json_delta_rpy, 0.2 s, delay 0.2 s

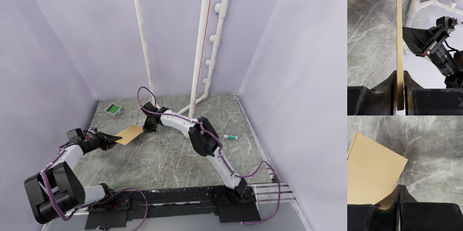R 367 149 75, 34 45 -83, -15 -84 -52, 0. L 282 275 140, 63 -62 -47, 47 -17 87, 8. Camera -116 -27 809, 63 -1 -78, -5 -100 -3

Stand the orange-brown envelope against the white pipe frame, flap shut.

{"right": {"position": {"x": -1.7, "y": -2.2, "z": 13.3}, "rotation": {"roll": 0.6, "pitch": -0.6, "yaw": 0.0}}, "left": {"position": {"x": 0.0, "y": -0.5, "z": -0.1}, "rotation": {"roll": -0.1, "pitch": 0.1, "yaw": 0.0}, "grip": 0.00}}
